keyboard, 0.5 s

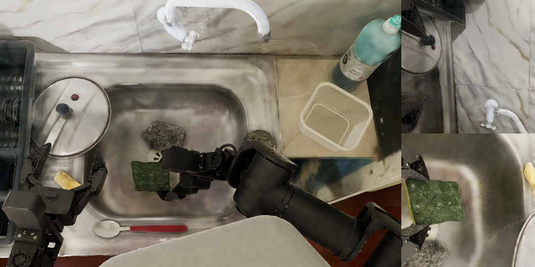R -65 934 189, -64 77 5, 5 -3 100, 67. L -222 723 214, 11 30 95, 99 0 -11, 92. Camera 992, 4 95 31, 100 -4 0

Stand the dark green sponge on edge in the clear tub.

R> d86 r73 w25 i7 q8 l16 x7
